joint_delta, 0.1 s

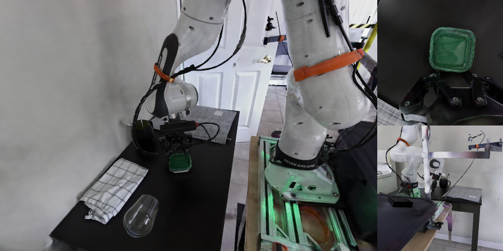R joints 11 21 -15 -141 36 148 24, 418 -19 17, -14 23 -96, 88 48 -1, 60. Camera 177 513 572, 27 -78 -56, -95 -31 -3

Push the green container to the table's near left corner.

R551451538426539552555499
